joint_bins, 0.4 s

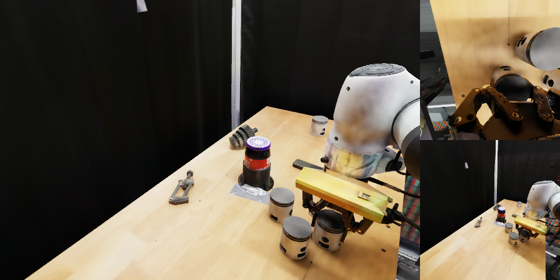R joints 26 16 -6 -143 5 161 110, 443 156 36, 1 0 -100, 100 -7 1, 58. Camera 412 612 475, 53 -69 -48, -80 -60 -3

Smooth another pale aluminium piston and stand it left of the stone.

127 128 129 128 128 128 128 227
